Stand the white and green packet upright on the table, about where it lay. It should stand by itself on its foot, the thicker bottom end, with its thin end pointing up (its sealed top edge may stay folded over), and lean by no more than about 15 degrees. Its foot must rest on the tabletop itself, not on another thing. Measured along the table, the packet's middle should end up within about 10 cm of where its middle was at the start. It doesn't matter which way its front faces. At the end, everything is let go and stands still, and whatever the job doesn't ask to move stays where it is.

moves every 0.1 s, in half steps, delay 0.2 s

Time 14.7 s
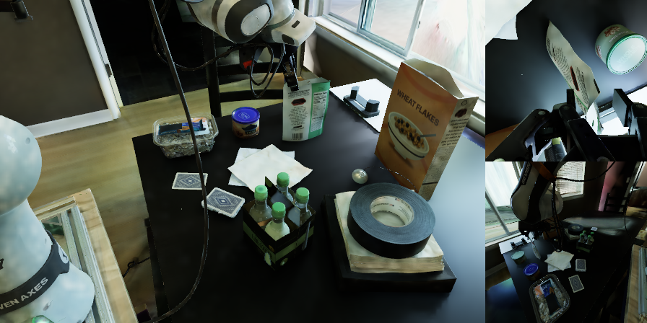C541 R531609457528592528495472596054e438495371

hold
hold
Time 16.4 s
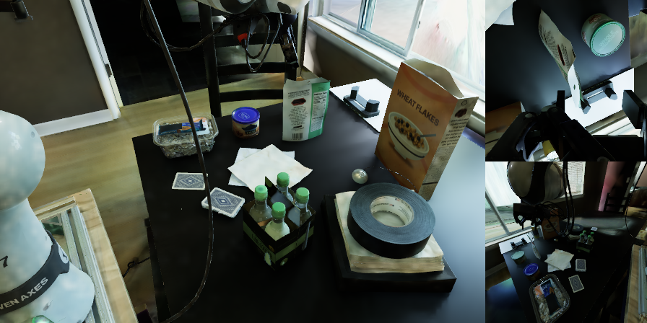C541 R528588455531590531495469595062e432485361

R478508472493500505500
R480504476493500505500
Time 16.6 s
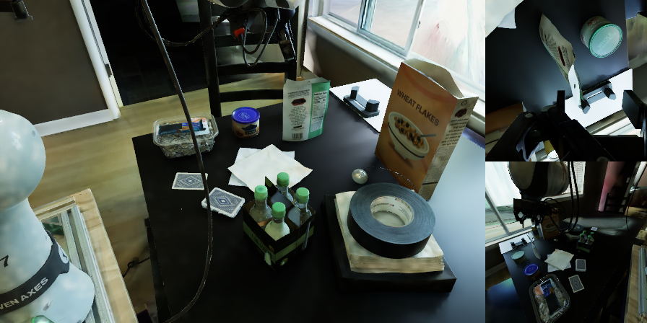C541 R527588454530590531495469595062e432484359

R482498481
R487494488
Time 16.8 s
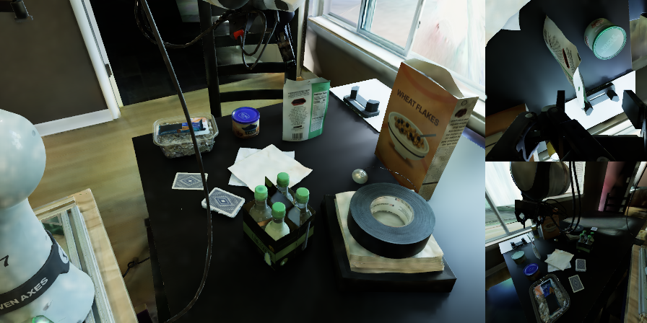C541 R527589453529591529495471596062e431484359

R491492495
R497494497
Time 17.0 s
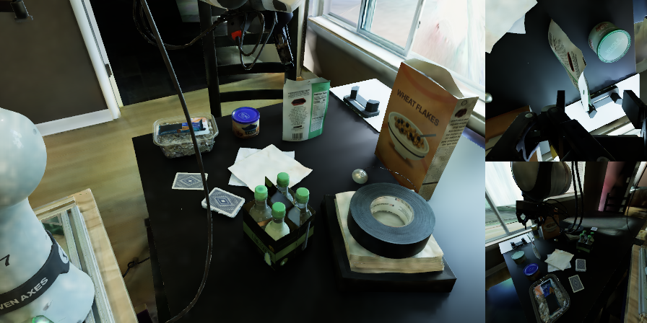C541 R525589452529592528495472596062e431483358

hold
hold
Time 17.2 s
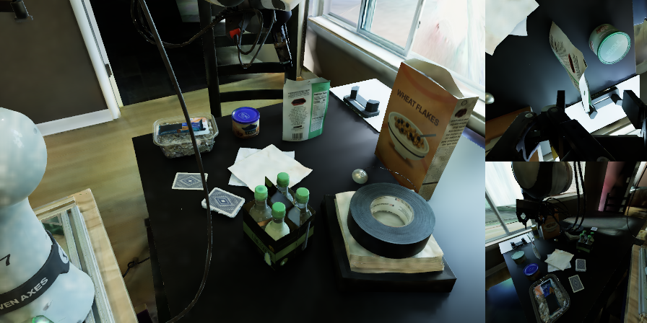C541 R525588451528592528496472596062e431483357

R503504503
R503504503
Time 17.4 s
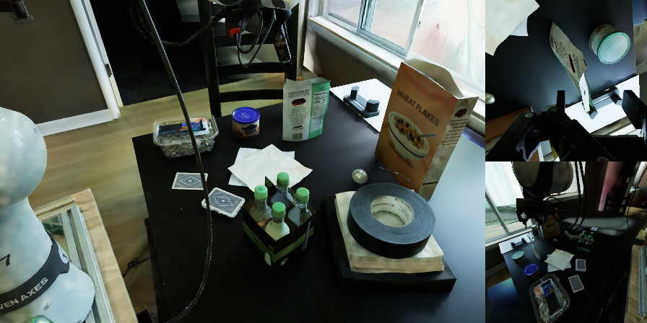C541 R524588451528592528496472596062e431483357

R503502503
R503502503
R503502503
R503502503
R503502503
R503502503
R503502503
R503502503
R503502503
R503500503
R504500505
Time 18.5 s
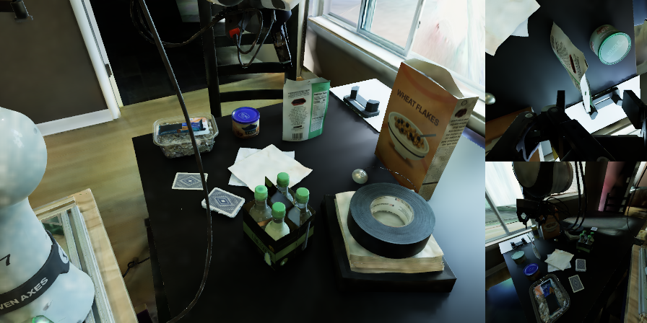C541 R524588451528592528496472596062e431483357

R504498505
R504498505
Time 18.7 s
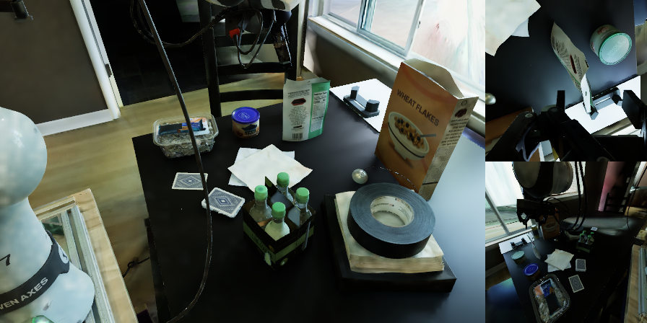C541 R525588451528592528496472596062e431483357

R503498503
hold
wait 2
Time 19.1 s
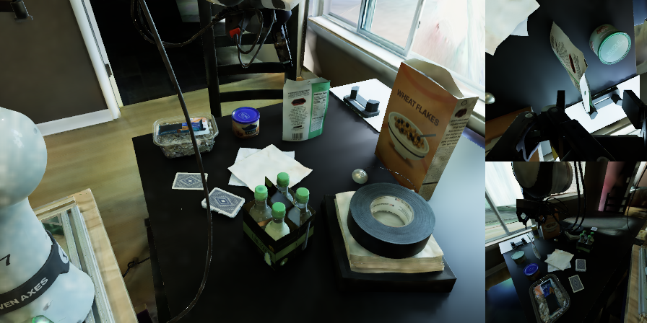C541 R525588451528592528495472596062e431483357

hold
hold
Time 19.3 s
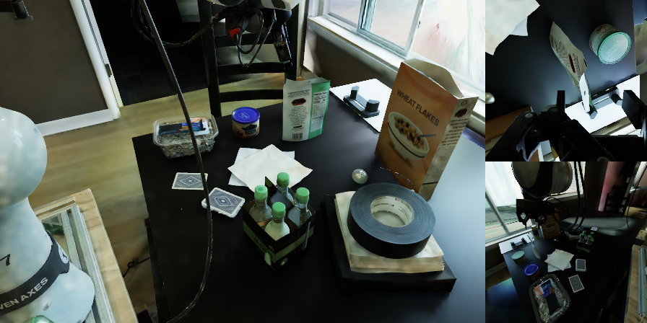C541 R525588451528592528495472596062e431483357

hold
hold
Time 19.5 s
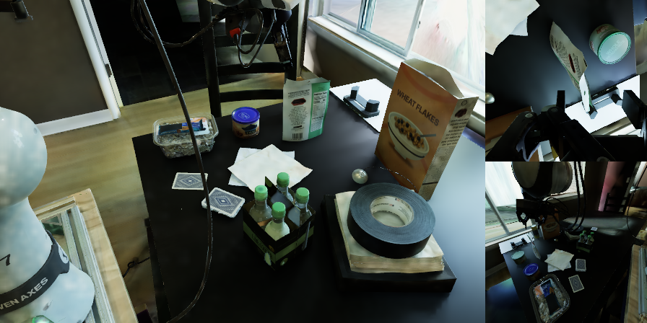C541 R525588451528592528495472596062e431483358

hold
hold
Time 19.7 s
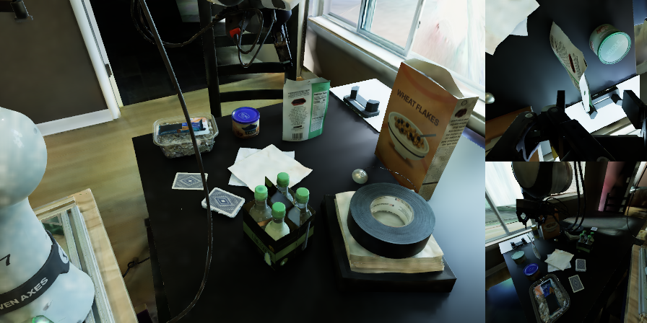C541 R525588451528592528495472596062e431483358

hold
hold
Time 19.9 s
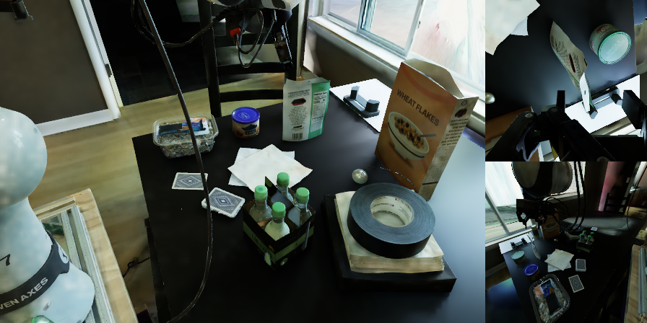C541 R525588451528592528496472596062e431483357

hold
hold
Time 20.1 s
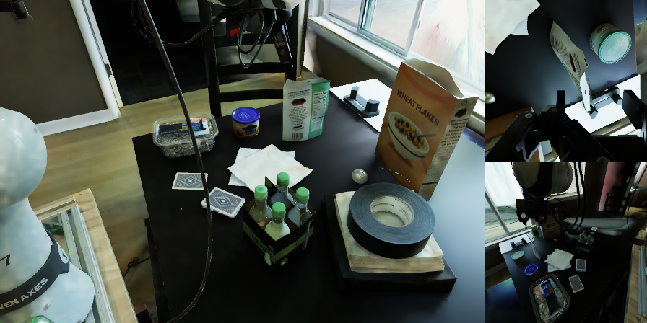C541 R525588451528592528496472596062e431483357

done
